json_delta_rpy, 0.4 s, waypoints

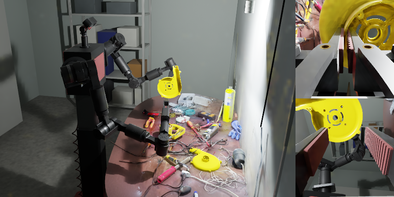R 454 -101 259, 0 99 14, -1 14 -99, 50. L 466 101 280, -6 -99 -15, -10 -14 98, 4. Camera 516 -1773 904, -10 93 -34, 99 11 0

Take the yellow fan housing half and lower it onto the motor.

{"right": {"position": {"x": -1.4, "y": 1.4, "z": 0.0}, "grip": 0.58}, "left": {"position": {"x": -8.3, "y": -58.6, "z": 26.1}, "rotation": {"roll": -17.9, "pitch": 6.1, "yaw": 2.5}, "grip": 0.00}}
